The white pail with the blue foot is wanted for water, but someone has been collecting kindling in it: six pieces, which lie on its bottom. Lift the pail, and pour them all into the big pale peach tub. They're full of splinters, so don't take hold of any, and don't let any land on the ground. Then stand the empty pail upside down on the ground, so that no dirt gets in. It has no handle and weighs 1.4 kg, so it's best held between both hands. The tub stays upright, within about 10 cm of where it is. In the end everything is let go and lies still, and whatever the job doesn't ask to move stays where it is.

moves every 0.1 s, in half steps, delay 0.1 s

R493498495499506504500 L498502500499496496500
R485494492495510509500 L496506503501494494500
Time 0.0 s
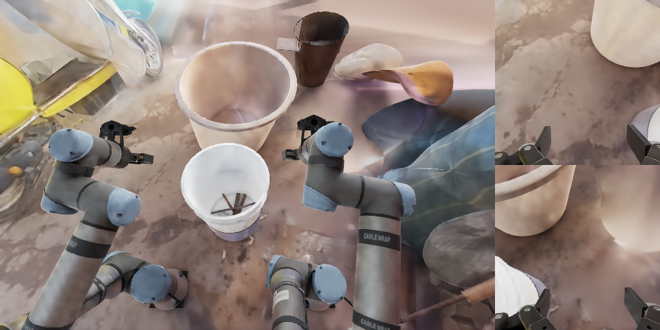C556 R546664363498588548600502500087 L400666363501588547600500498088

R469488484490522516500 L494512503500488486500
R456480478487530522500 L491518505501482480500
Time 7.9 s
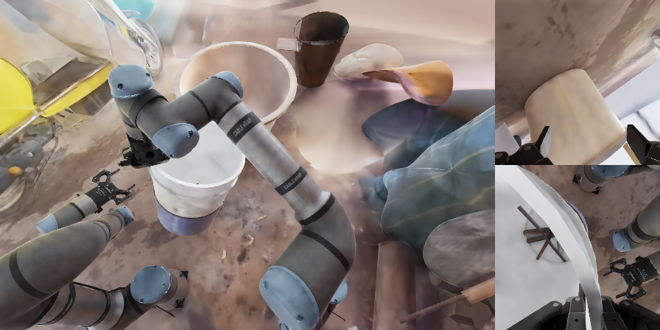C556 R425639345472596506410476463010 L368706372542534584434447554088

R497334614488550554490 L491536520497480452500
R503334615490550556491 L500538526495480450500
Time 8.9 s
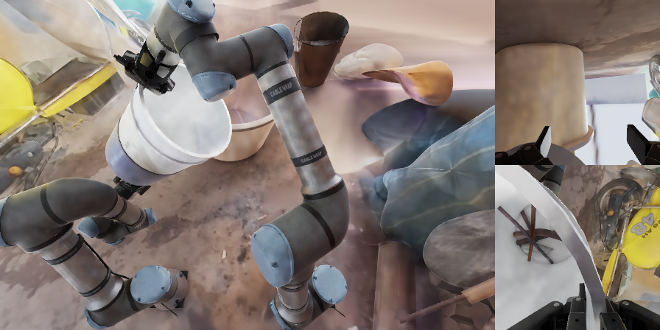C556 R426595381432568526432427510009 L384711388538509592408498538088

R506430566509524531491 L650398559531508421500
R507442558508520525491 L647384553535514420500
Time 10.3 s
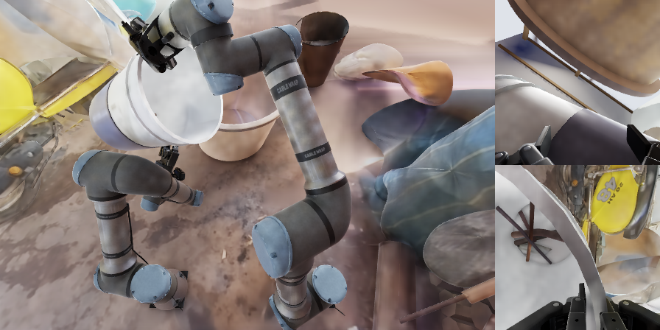C556 R427584394425553540449416517009 L424671400538441571442544568088

R500488498
R500490498
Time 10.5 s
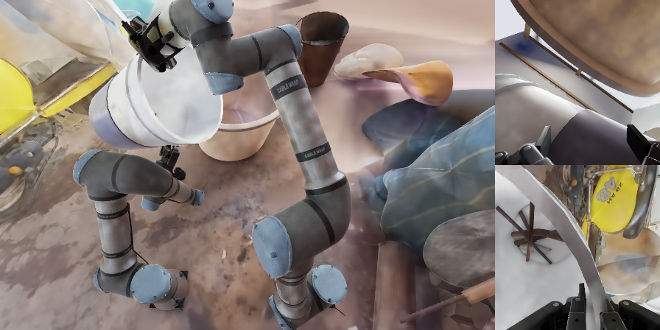C556 R427583394425553541449415516009 L424671400538441571442544569088

R500494498
hold
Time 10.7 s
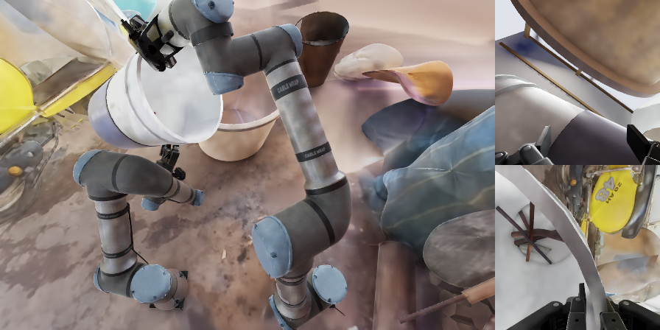C556 R428582394425552541450415516009 L424671400538441571442545569088

hold
hold
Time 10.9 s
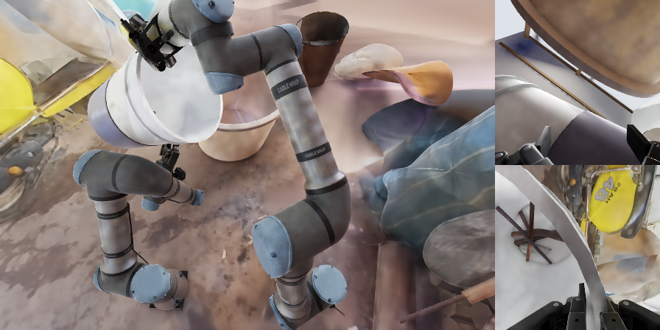C556 R428582394425552541450415516009 L424671400538441571442545569088

hold
R501502504500500502491 L493498507502498502500
R501500508 L486496514503496504500
R503498518501498504491 L472492526503494508500
R506494523501496506491 L459490536504492512500
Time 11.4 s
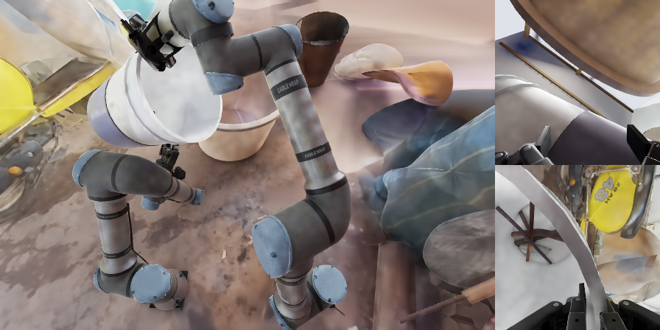C556 R427582395425551541450415516009 L423670401538440571442544568088

R507490535503494508491 L449484548504490516500
R508488543503492510491 L440480557507488519500
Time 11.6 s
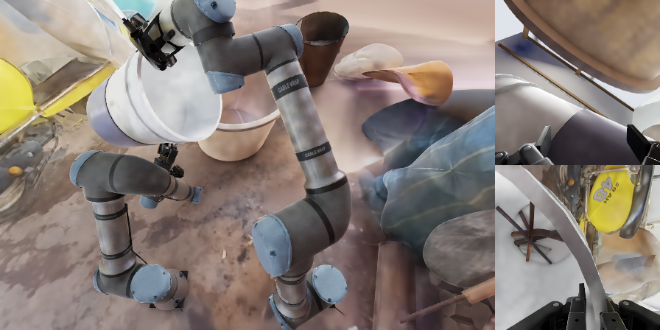C556 R428582396424550540451414515009 L421669404538441571439542568088

R511486549503492510491 L436478562507486521500
R512488553504492512491 L437476566507486521500
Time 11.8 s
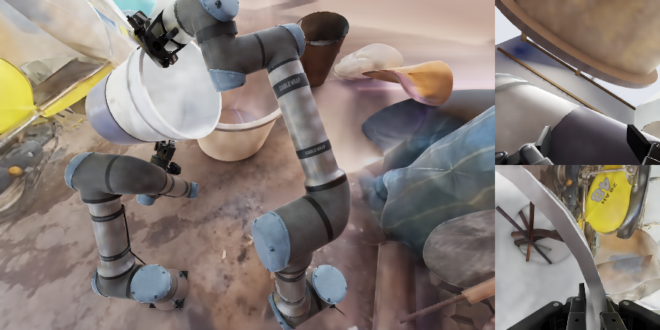C556 R428581398422549540452413514009 L418668406539441571437539567088

R514488556504492512491 L442476569505484519500
R517488558504492514491 L446476571505484519500
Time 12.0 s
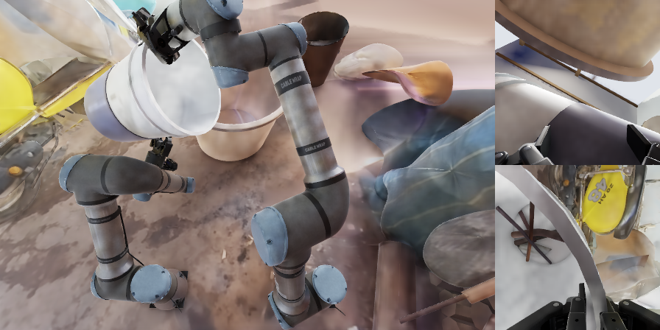C556 R429581401421547539454412513009 L415667410539442571433535566088

R522488566504494514491 L453476576505484519500
R525488571504494516491 L457476579505486518500
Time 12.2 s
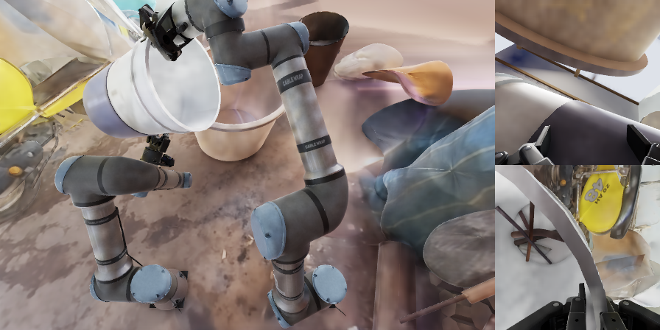C556 R429580404419544538456411511009 L411665414539442572430532564088

R533490584505494519491 L459474593505484519500
R541492597505494521491 L459470605505484521500
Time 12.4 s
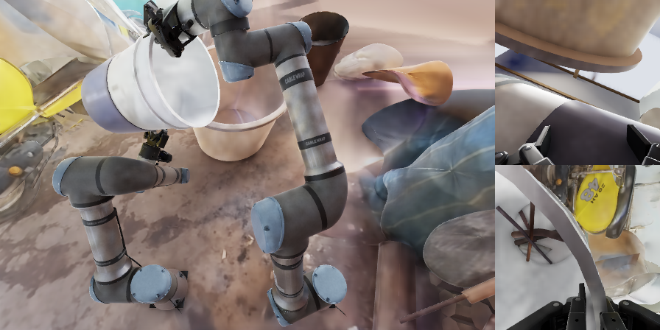C556 R431579409416540537460409509009 L408663420539443572426527562088

R553494613506494527491 L460464625506484527500
R565496626507496531491 L460460641507486531500
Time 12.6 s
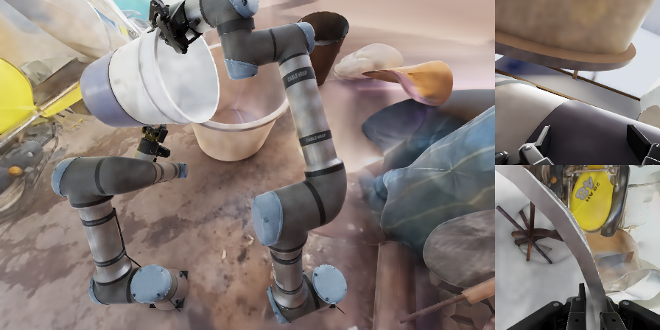C556 R433578415414536536464407507009 L406661427539444573423523559088

R579500634507498535491 L464454655508488537500
R589506638508500537491 L468452663506490540500
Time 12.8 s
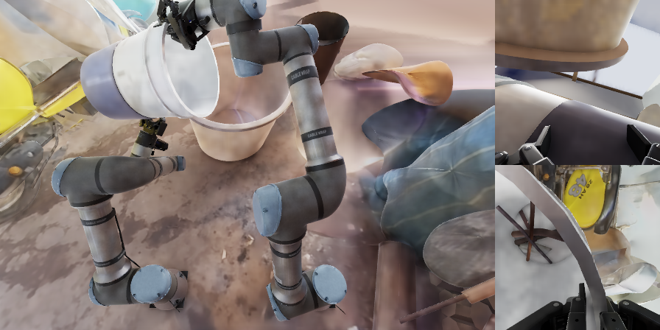C556 R437577423411529536471404506009 L404658436541446573420517557088

R599512637508502539491 L476448665506494544500
R607518632508504541491 L482444664505498546500
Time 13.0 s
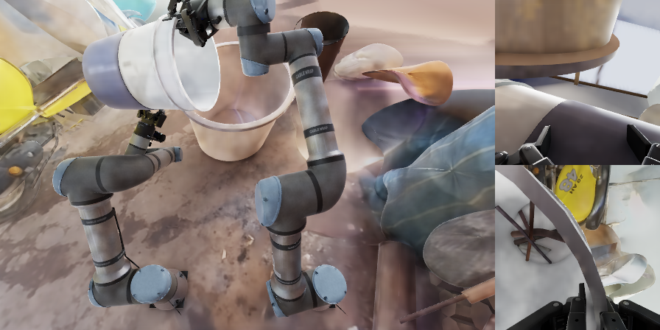C556 R441577429410523536477403504009 L403656443543448573418511556088

R613524621508506543491 L491440659505500548500
R620528612508508543491 L498438652505502548500
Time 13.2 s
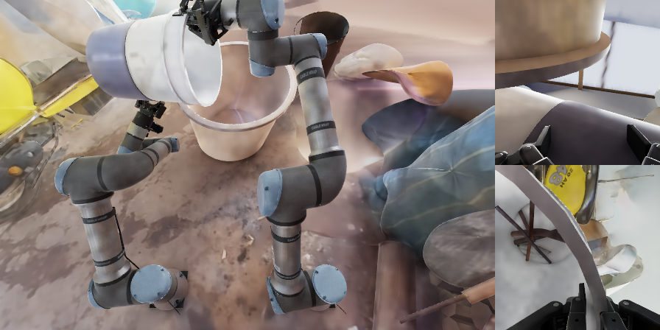C556 R447577437408514538486401502009 L402652453548451573417502556088

R624532597508510543491 L507434641505504548500
R626536584508510543491 L515432629507506547500
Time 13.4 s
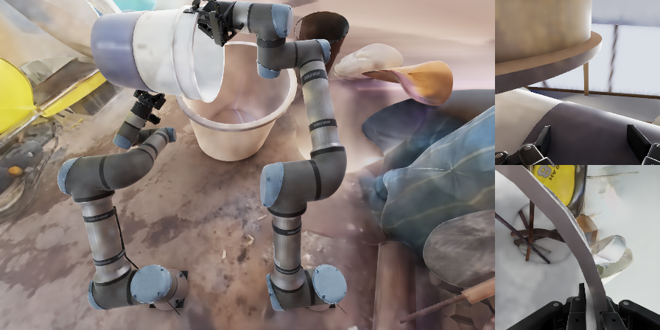C556 R456578445408502539497400500010 L402648465554457572418492556088

R500500500500500500490 L500500500500500500500
R500500500500500500490 L500500500500500500500
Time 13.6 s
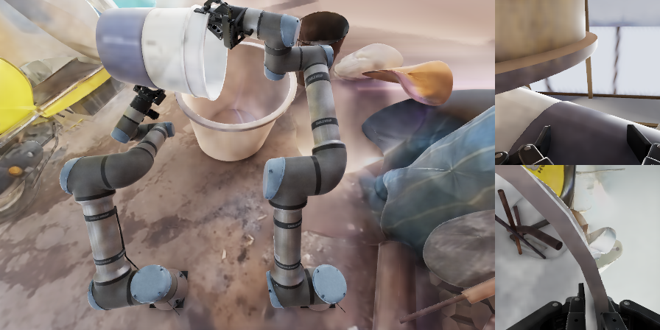C556 R461580449409496541504400499011 L402647466555457572418490556088

R475494483499498492490 L496508486
R475494483499498492490 L496506486
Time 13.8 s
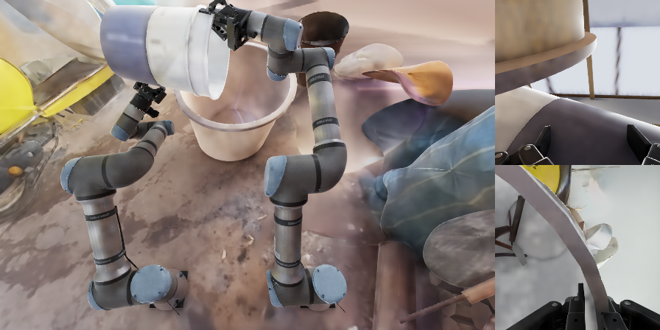C556 R462580450409496541504400498011 L402647466555458572418490556088

R484494488 L499500490
R491498495 L499500494
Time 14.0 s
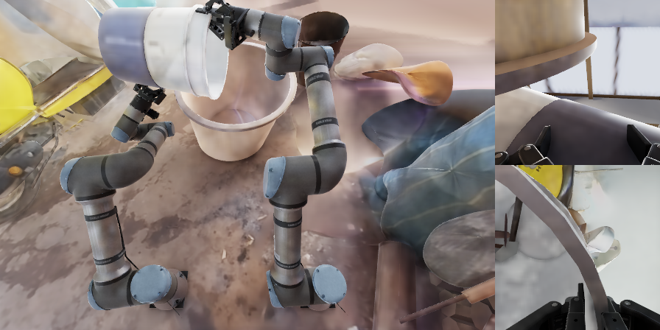C556 R460580448409497541503400498011 L402647466554457572418491556088

R496500499
hold
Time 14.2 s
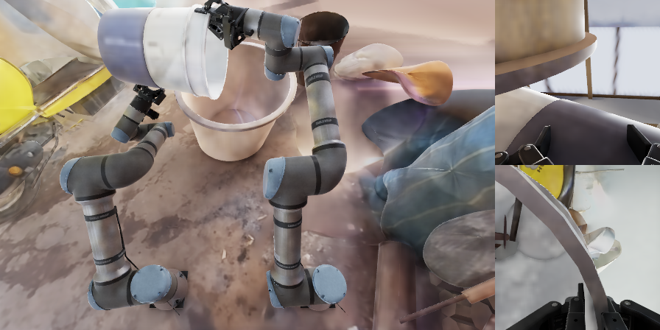C556 R460579448409497541502400498011 L402647466554457572418491556088

hold
hold
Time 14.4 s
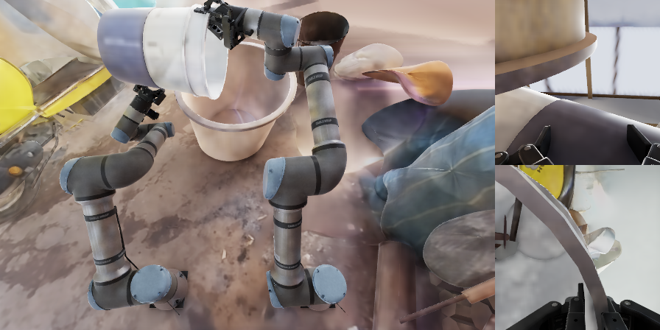C556 R460579448409497541502400498011 L402647465554457572418491556088

hold
hold
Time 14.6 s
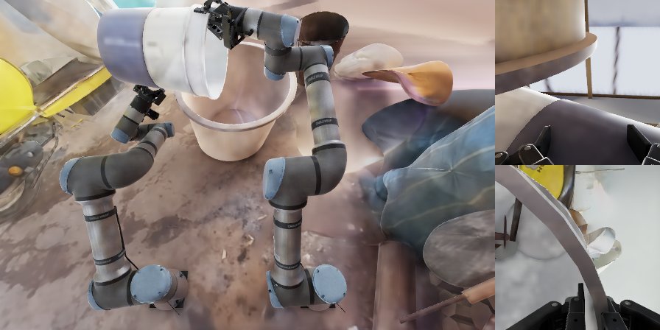C556 R460579448409498541502400498011 L402647465554457572418491556088

hold
R507504505 L501494508500500502500
R514504510501500504490 L502490514501500506500
R525508517501502508490 L504484528501502510500
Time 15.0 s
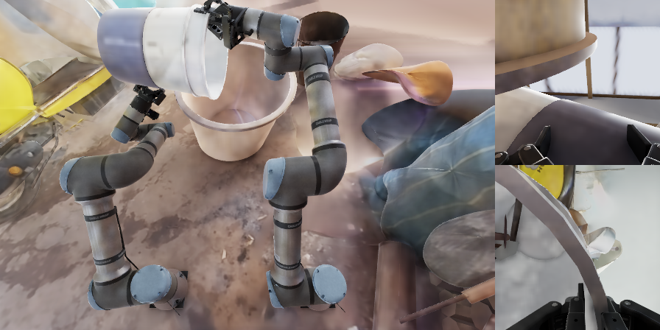C556 R460579448409498541502400499011 L402647466554457572418491556088

R536510523502502512490 L506478538502502514500
R547516529502504516490 L508474551503504520500
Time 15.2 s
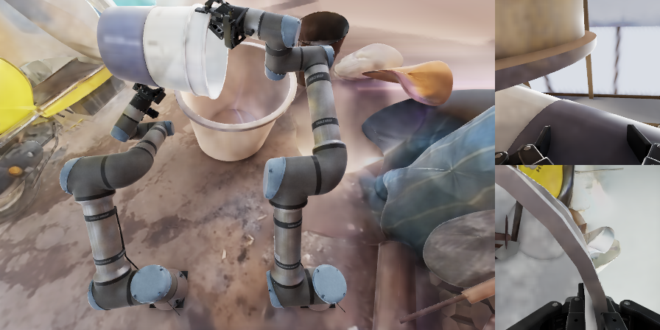C556 R461579448409496541503400498011 L402646466555458572418489556088

R553518533503504520490 L509470559504504524500
R562522533505504521490 L512464565504504528500
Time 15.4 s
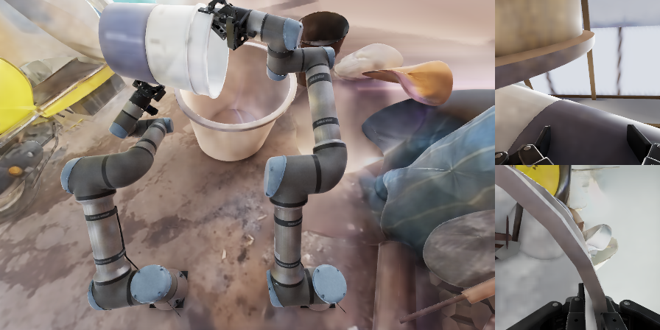C556 R463580450409493542506400498010 L402644469557459571419486557088

R566524533506504523490 L514460567504504530500
R569524530506504523490 L516456564504504530500
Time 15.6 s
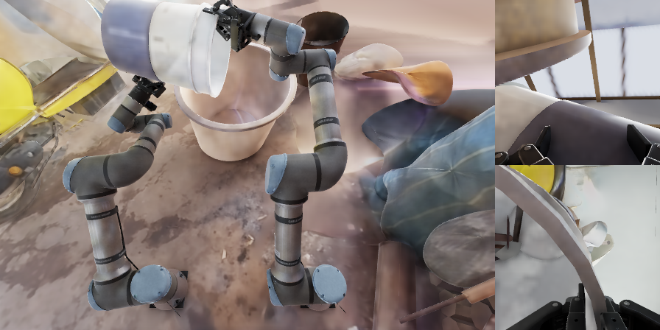C556 R468581452410488543512401496010 L403641474560462570421480557088

R571526528506504523490 L519454562504504530500
R572524524506504523490 L522452555504504530500
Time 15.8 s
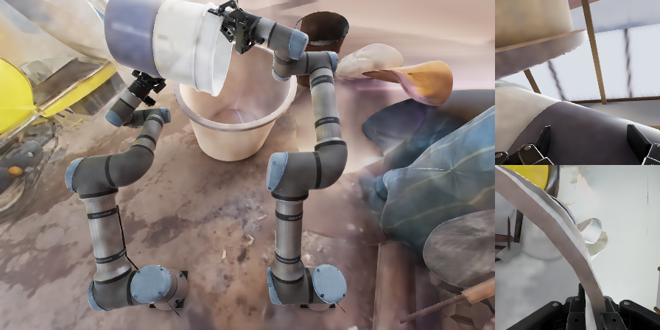C556 R472582454411483543517402495010 L404638478563466569423474558088

R572524520506504523490 L524452551504504530500
R573524515506504523490 L527450545504504528500
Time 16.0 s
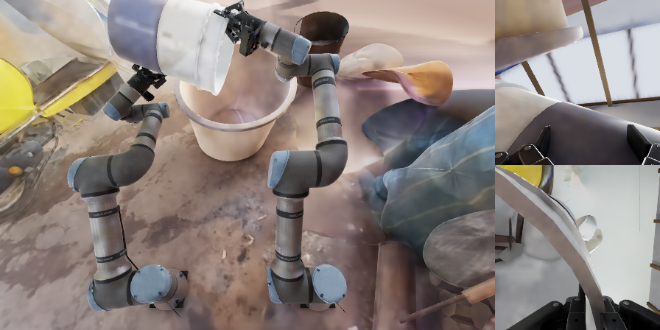C556 R475583455412479544520402494009 L405636480565468569424470558088

R572522511506504523490 L528450540504504528500
R574522507507504523490 L533448533506504527500
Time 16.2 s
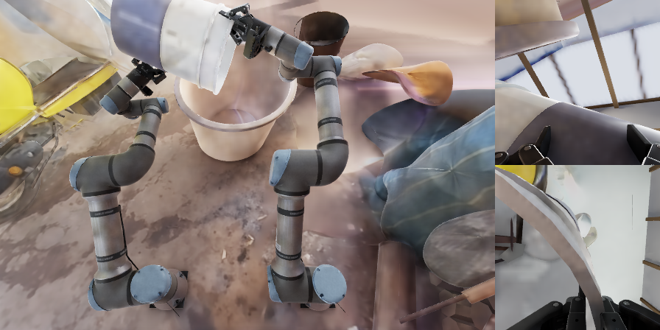C556 R479584455414475544525403493009 L407632483568471568427465558088

R574522505508504525490 L535446529506504527500
R575522503508502525491 L537444521506502525500
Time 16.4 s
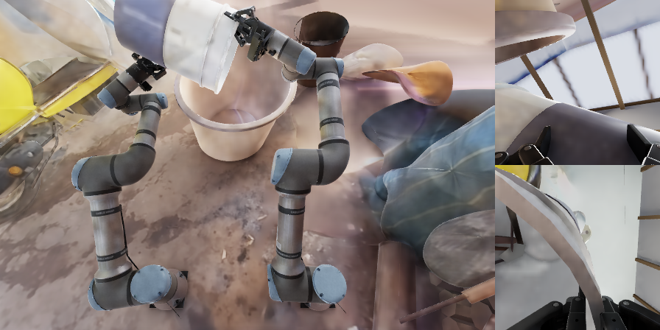C556 R484585456416469544531405491009 L409628485570475567430459558088

R577520501508502525491 L539444516506502525500
R576518497508502525491 L540442510506502525500
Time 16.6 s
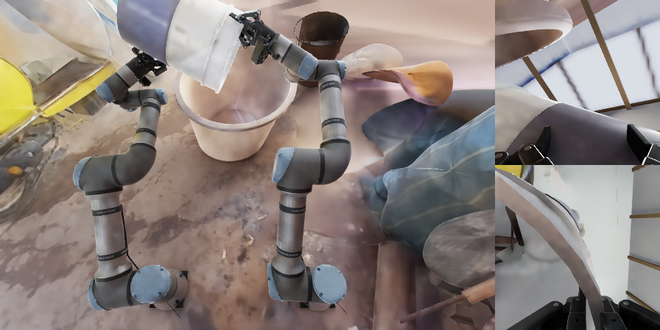C556 R487586455418465544534407489009 L411625486571477566432455558088

R576516495508500525491 L541438504506502525500
R574516493508500525490 L544432496508502525500
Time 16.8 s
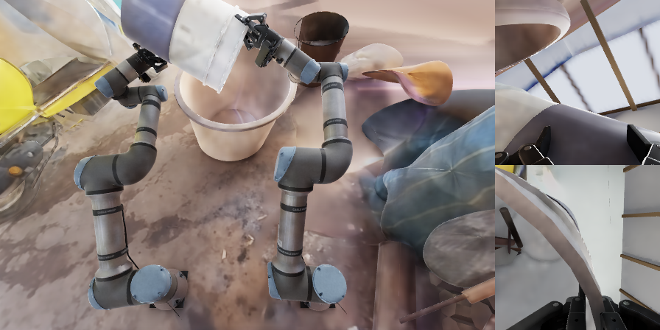C556 R493587455420459544540409487009 L414621487573481566435450558088

R573516491508500525490 L543432492507500523500
R573514489507498523490 L545432487507500523500
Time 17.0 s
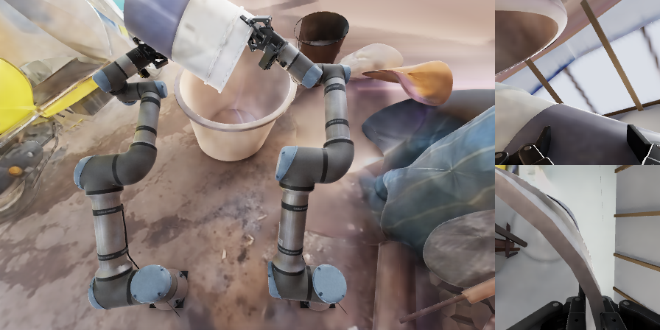C556 R497588454422454543545412486009 L416617487574484565438446557088

R571514489507498523490 L546430483507500523500
R571512487506496523490 L545430479509500523500
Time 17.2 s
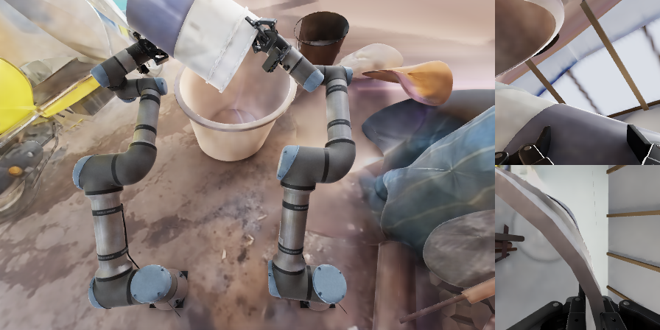C556 R501588453425449542549414484009 L419613486575486565441442556088

R569512488506496523490 L545430477507500521500
R569510488506496523490 L547430473507498521500
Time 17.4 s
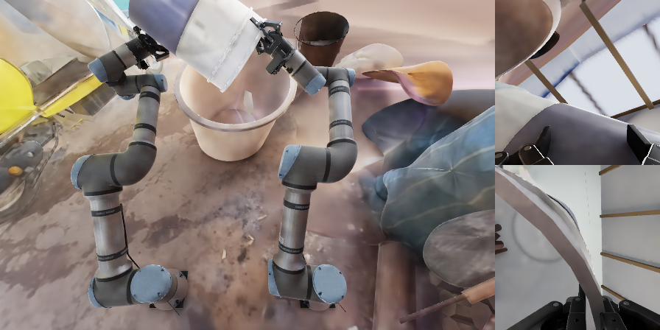C556 R505588452427445541553417484009 L422609485575489565444438555088

R567510488506494523491 L546430471507498519500
R565508486505494521491 L546430469507498519500
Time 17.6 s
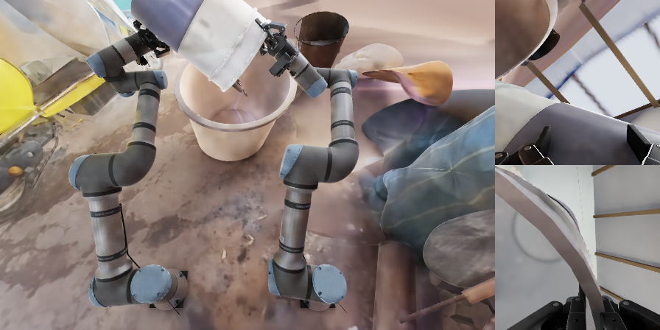C556 R508589452429442540556419483009 L424605483575490565445436554088

R565506488505494521491 L548430467507498519500
R561506489505494519491 L543432465507498519500
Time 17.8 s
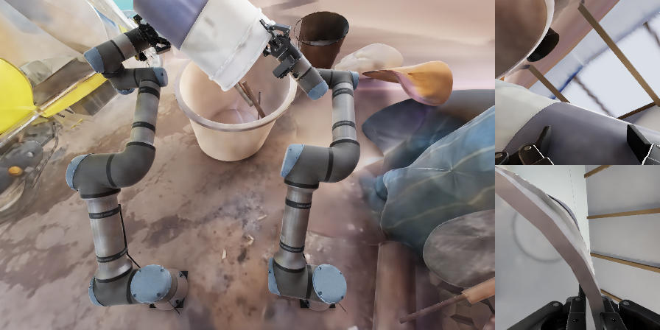C556 R513589450432438538561423483009 L427600481575493565448432552088

R557504490505494519491 L541436466507498517500
R549504491505494518491 L536444470506498515500
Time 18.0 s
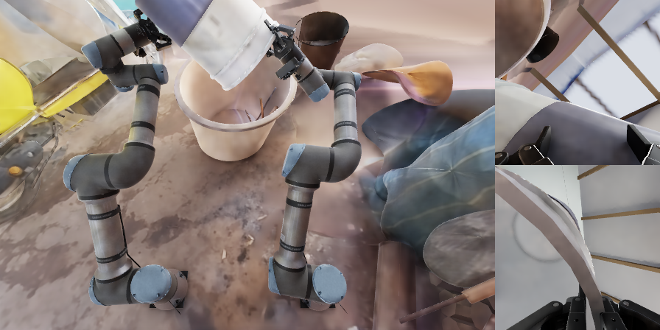C556 R516589449434434536564425483009 L430596479575495566451429551088

R544504494504494516491 L530452473504498512500
R536504495504494512491 L525462478503498510500
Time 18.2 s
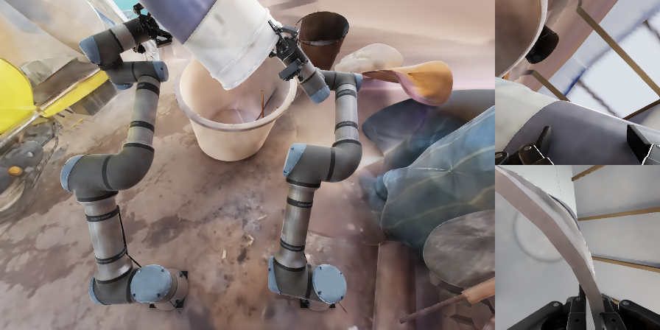C556 R519589449436432535567428483009 L432592477575496566453427550088

R528502496503496510491 L520468483503498508500
R520502499501496506491 L513480490
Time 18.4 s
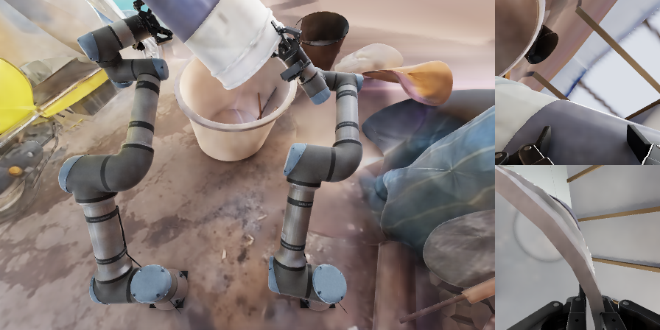C556 R520589448437430534569429483009 L433590476575497566454426549088

R514504500 L507488495
R509504503 L504496497
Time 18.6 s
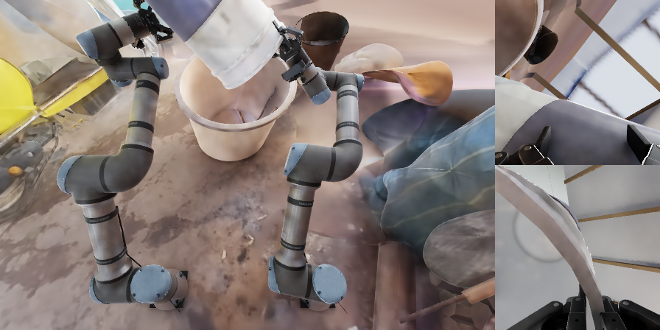C556 R521588448437429533570431483009 L434588475575497566455425548088

R507504503
R505504503
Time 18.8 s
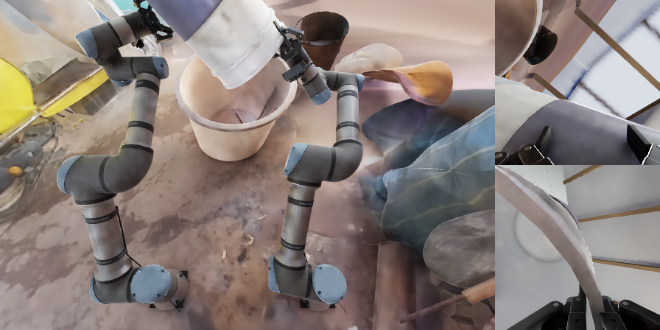C556 R522589448438429533570431484009 L434588475575497566455425548088

R504504501
R502502502
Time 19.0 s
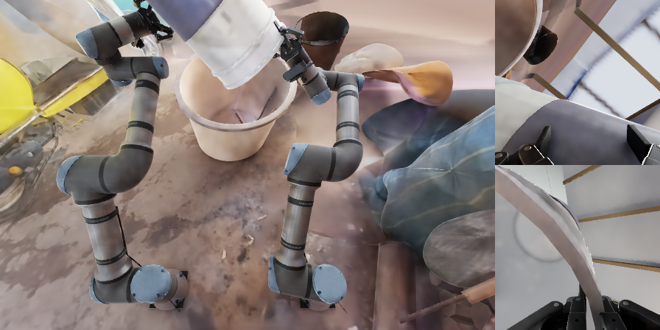C556 R522589448438429532570431484009 L434588475575498566455425548088

hold
hold
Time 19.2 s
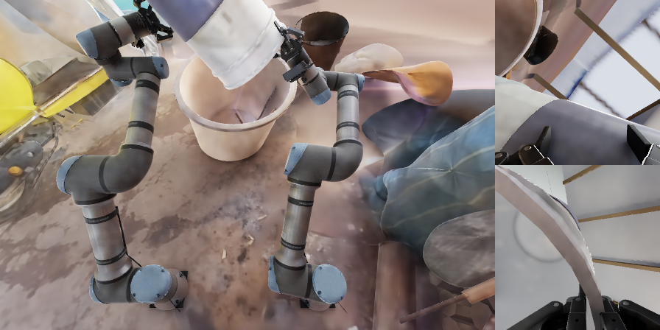C556 R522589448438429532570431484009 L434588475575498566455425548088

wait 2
R497500490 L497498490496502501500
R495500481 L493498481494502503500
R488500459 L488496457487506506500
R481498438 L480492434483508507500
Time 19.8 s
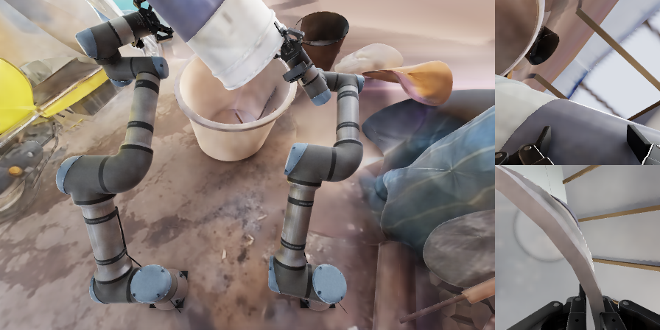C556 R522589448438429533571431484008 L434588474575499566456426550088

R473498411502500502491 L472490405477510509500
R468500392 L464490382473512510500
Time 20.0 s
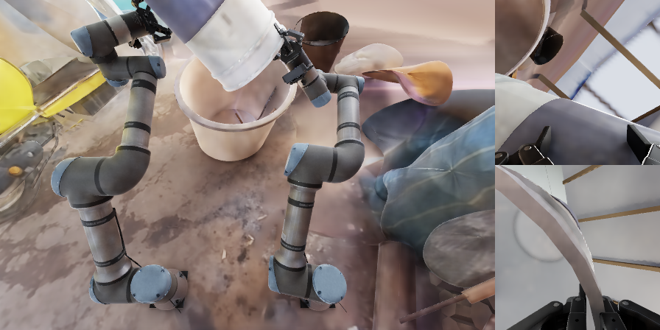C556 R521589445438429533571431484008 L433588471576502565457427553088

R460502364503498504491 L456490353470514513500
R454506343 L450492329468516513500
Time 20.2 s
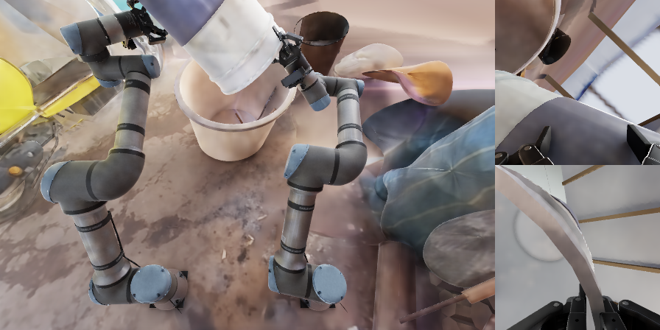C556 R519590437438428533571432484008 L430587462578509562461429559088

R450510327 L448496314468516513500
R449514318 L446498302467516511500
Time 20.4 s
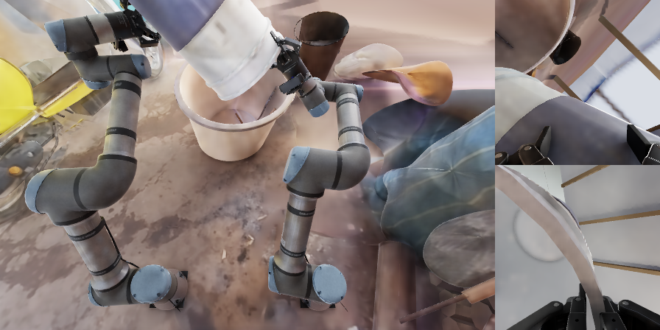C556 R517590431439428532572432484008 L428587455579514560464432563088

R448520314500496502491 L446504298469516509500
R450524313 L445510294469516509500
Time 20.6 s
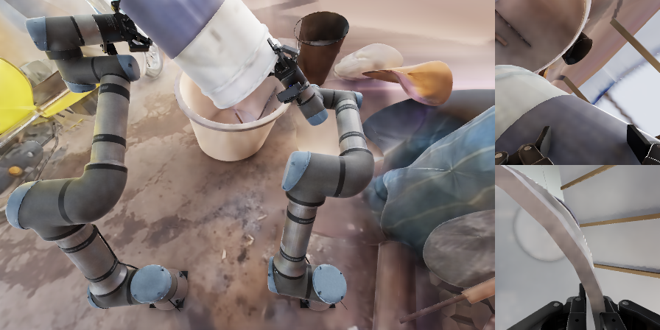C556 R514591417439427532572432484008 L424587440581522555469436571088

R450532315 L445516294471514506500
R451538317500496502492 L445522296473512506500
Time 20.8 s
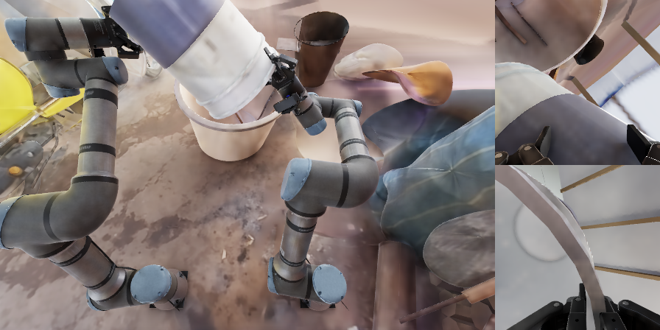C556 R511592406439427531572433485008 L421588428582527551473440576088

R451548321500494502492 L446532298473512506500
R452558325502494502492 L448540297475510506500
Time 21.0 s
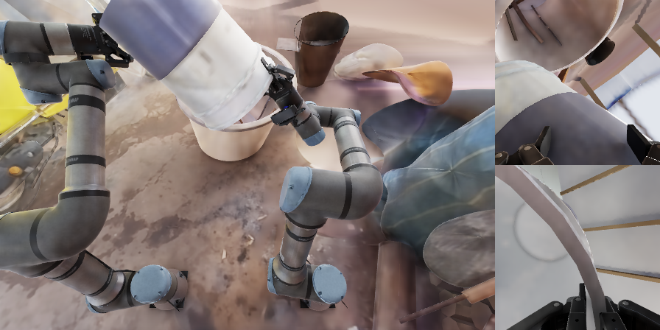C556 R508594396439427531573433485008 L417589416583531547475445580088

R453570331502494500492 L448554301474510504500
R454580337500492500492 L449564303474508504500
